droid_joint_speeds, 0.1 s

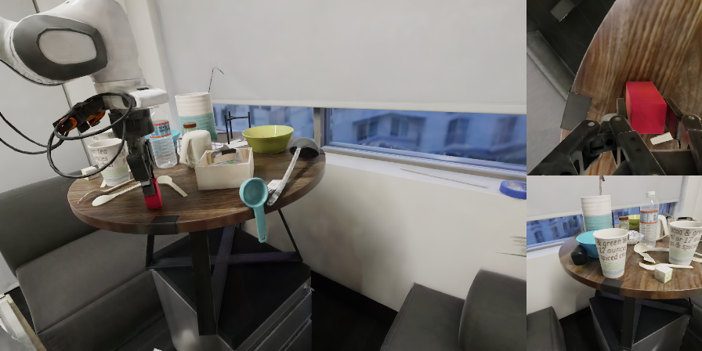R joints -4 -34 -10 -155 -7 122 31, 348 -85 49, 1 0 -100, 62 79 0, 39. Camera 82 -606 271, 73 57 -38, 59 -81 -7

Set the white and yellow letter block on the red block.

[0.04, -0.14, 0.04, 0.21, 0.03, -0.34, -0.05, 0.56]
